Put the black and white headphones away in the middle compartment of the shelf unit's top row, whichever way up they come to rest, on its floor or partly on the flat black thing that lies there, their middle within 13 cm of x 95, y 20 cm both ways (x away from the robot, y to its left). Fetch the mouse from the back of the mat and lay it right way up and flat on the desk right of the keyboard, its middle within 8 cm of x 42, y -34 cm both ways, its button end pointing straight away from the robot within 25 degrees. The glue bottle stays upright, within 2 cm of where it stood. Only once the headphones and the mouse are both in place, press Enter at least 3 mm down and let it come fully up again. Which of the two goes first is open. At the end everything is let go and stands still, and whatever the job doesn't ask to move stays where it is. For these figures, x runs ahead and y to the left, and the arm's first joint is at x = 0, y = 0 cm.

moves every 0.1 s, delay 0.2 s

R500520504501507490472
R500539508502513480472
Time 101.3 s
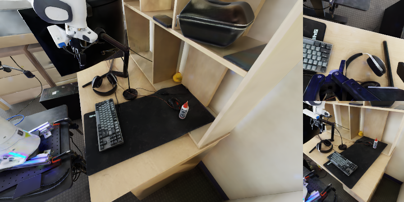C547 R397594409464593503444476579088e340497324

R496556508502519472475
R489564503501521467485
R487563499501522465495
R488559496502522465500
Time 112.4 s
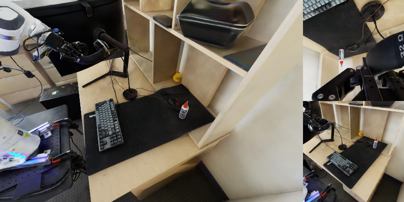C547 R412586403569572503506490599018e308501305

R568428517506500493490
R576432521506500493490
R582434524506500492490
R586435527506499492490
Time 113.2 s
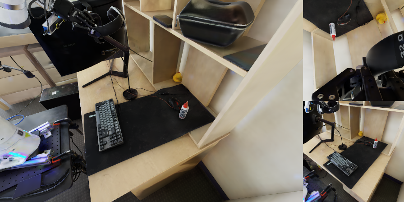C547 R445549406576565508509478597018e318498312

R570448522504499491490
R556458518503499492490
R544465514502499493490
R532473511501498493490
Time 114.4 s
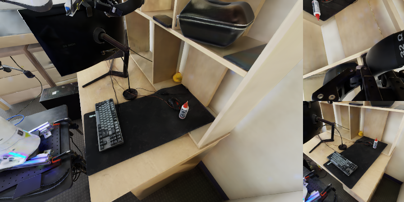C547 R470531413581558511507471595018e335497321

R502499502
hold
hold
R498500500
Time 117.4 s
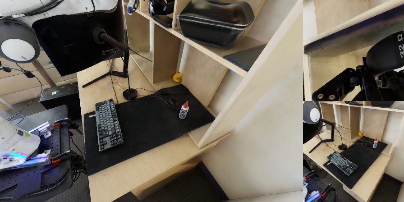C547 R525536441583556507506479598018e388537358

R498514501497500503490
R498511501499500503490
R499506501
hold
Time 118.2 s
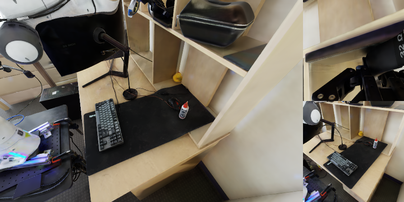C547 R525540441581558504507483598018e389539360

R499498501
R499498501
R499498500
hold
hold
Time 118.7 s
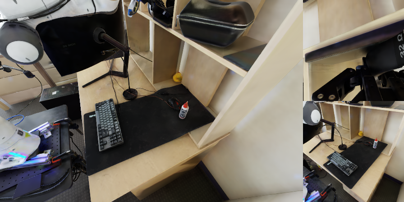C547 R524540442581558505507483598018e389540360

hold
R500499499500500500530
R500499499500500500530
R500499499500500500530
R500501500500500500521
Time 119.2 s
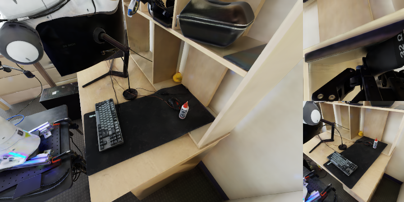C547 R524540442581558505507483598023e389540360

R500502500500500500511
R499503500
R499503500
R499503500
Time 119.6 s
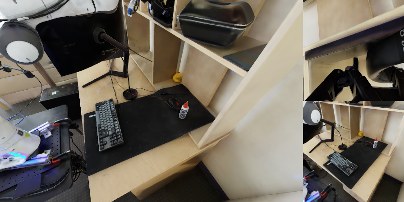C547 R524539442581558505507482598049e389540360

R500502500
R500501500
R500500499
hold
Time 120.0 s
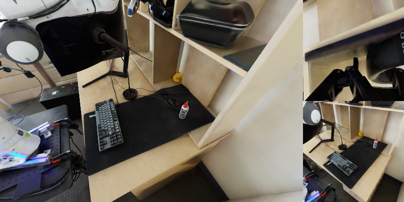C547 R524540442581558505507483598049e389539360

hold
R495488498
R490477498
R483470497
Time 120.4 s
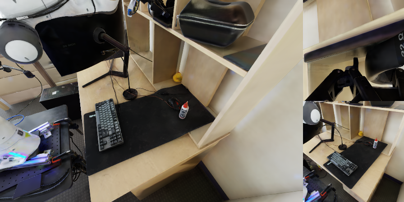C547 R524540442581558505506482598049e388539359

R476468497
R466476491
R465488488498501503500
R454495479498501503500
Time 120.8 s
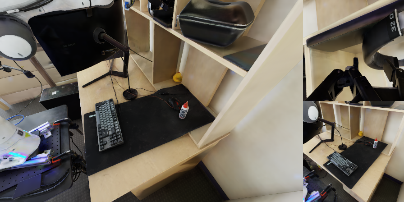C547 R522532442582556506505481598049e387535358

R445499470
R437502462
R436520460495501503500
R438550464491501506500
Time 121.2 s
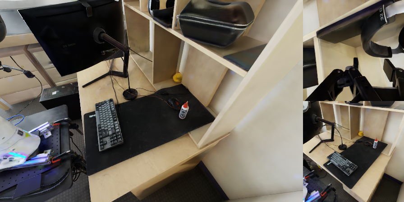C547 R510519439583554509505476597049e376520350

R453576474489500509500
R467578482490499508500
R483552489494499504500
R494516492
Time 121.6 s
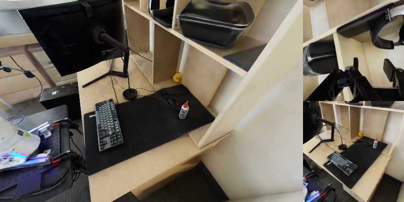C547 R494519430582557506507479597049e362506339

R498495496
R501488500499499497500
R502488504500499497500
R504489506500499497500
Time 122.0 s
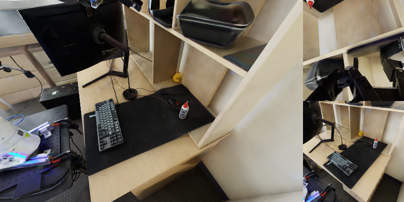C547 R490530426580561504508483598049e358503336

R505491506
R504494505
R504495505
R504496505
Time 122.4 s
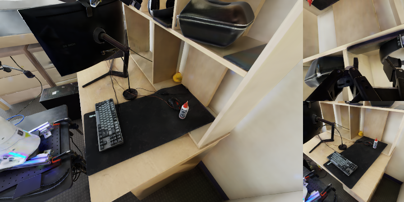C547 R490528426581559505507483598049e357503335

R503498505
R503500504
R502502504
R502502503
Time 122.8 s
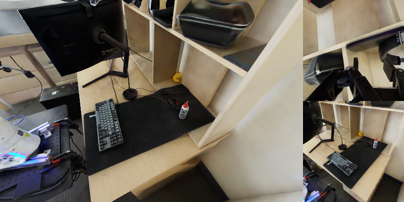C547 R490527426581558505507482598049e357503335

R501501502
hold
hold
R498500498
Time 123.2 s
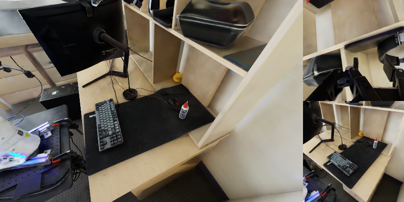C547 R491527427581558505506482598049e358504336

R498500498
R498500498
R498500498
R498500498
R499500498
R499500498
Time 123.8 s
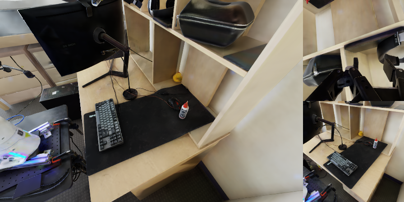C547 R491527428581558505506482598049e359504336

hold
R503524487503503504540
R507548476507506508540
R510571465510508512537
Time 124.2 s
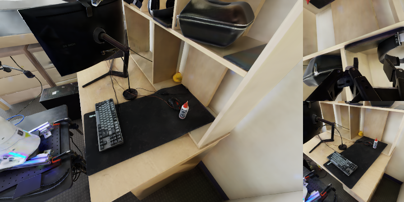C547 R491527427581558505507482598050e359504336

R512583460513508514527
R512586460514508514518
R511585461515509514508
R512584465516509515500
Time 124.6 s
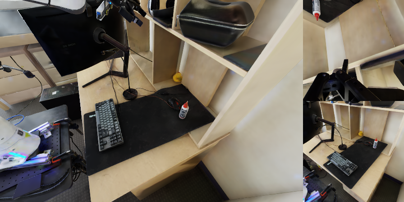C547 R495545418575566502518478596085e360504335

R515582468516509515500
R521580472516509514500
R526579474516510514500
R533578478517510514500
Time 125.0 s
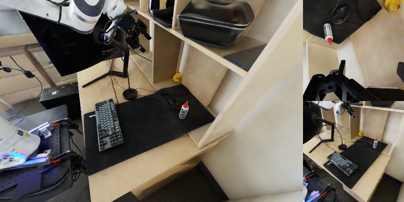C547 R500570406565576503531470590089e365506333

R538577481517510513500
R545574484516509513500
R551572486516509512500
R555572489516509512500
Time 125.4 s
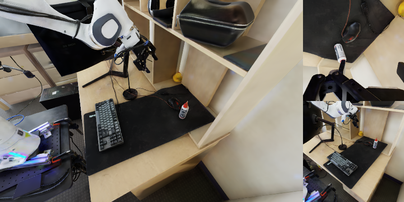C547 R507595397553585506547465581089e375512334

R558572490516509512500
R559572491516509512500
R558571490516509512500
R552562492514508511500
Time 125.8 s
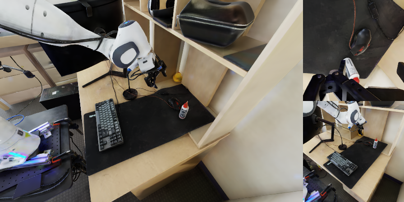C547 R519617392541590512560463571089e390524334

R547553494513507509500
R538537498511505507500
R530525500509503505500
R521512502507502502500
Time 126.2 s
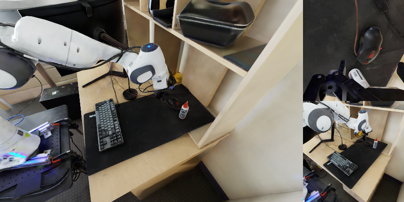C547 R529635388533593517569464562089e403541333

R515504503506501501500
R509500502505500500500
R506499501504500501500
R505500499504500501500
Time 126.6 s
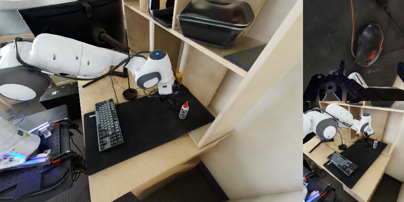C547 R535641388530593520573464558089e407552334

R504501499504500501500
R504501498
R502502498
hold
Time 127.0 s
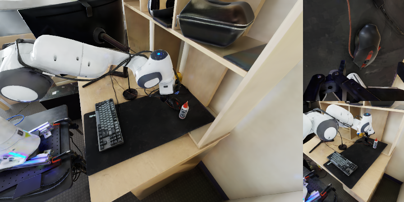C547 R536640388530593523573463557089e408553334

hold
hold
hold
hold
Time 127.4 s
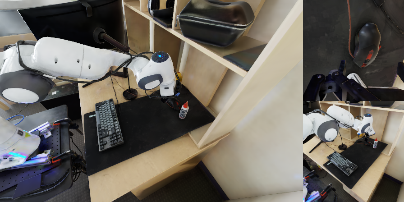C547 R537641388529593524573462557089e408554333

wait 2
R505509504500503499500
R510519509500507498500
R515528514501510497500
R518533517501512497500
R517526515500510496500
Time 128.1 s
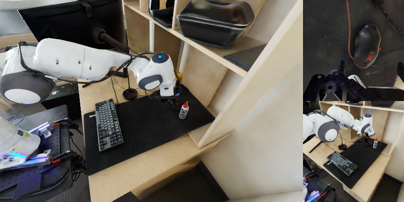C547 R537642388529593524574462556089e408555333

R517523513500509496500
R517519510500508496500
R515514507500507496500
R512514504500505497500
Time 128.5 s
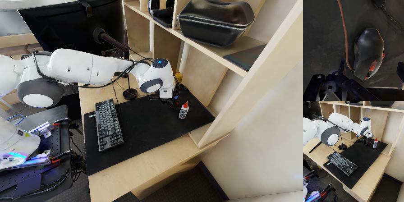C547 R539651392531592522578462550089e410564337

R509513503500504497500
R508512502500504498500
R506508502499504498500
R505508502499503498500
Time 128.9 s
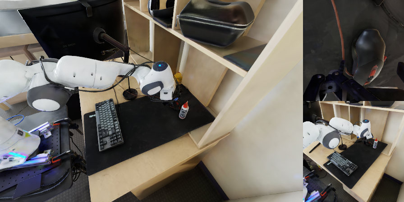C547 R542656393533592522579460547089e410572339

R504508503499503498500
R503509502499503498500
R503510502499503498500
R503508502499503498500
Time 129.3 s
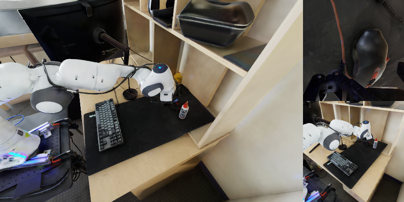C547 R542658394534592522579460547089e410575340

R504504502499503498500
R504502502500503498500
R504500502500503498500
R503500501499502498500
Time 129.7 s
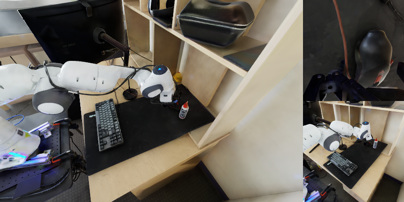C547 R542660394534592522579460547089e410577340

R503501501499502498500
R503501502
R502501502
R502501501
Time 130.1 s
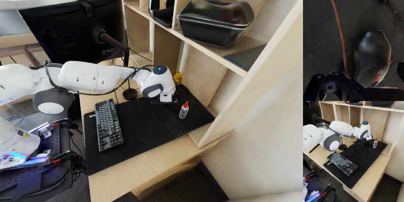C547 R542660394534591521579460546089e410577340

hold
hold
hold
hold
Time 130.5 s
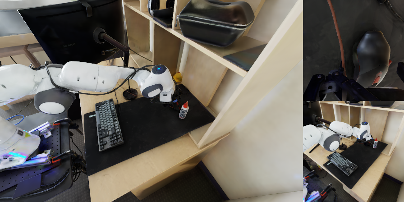C547 R543661394536591520579459545089e410578341

hold
hold
R499500499500500501460
R499500499500500501460
R499500499500500501460
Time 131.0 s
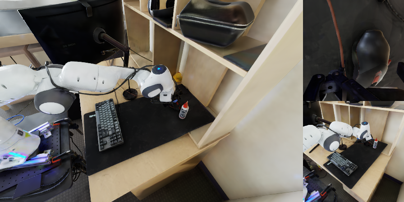C547 R543660394536591520579459545089e410579341

R499500499500500501460
R499500499500500501460
R499500499500500501460
R499500499500500501460
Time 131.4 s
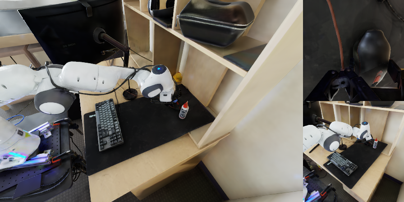C547 R543660394536591520579458545061e410579341

R499500500500500501460
hold
hold
hold
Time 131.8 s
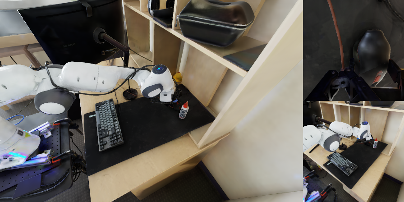C547 R543660394536591520579459545061e410579341

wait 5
R488491501
R477483502
R464476496500497500490
R451470487500495501490
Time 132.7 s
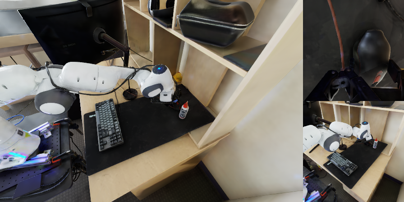C547 R543660394535591520579459545061e410579341

R434472465499488503490
R413490446497481506490
R392519429494475510490
R377538420493469511490
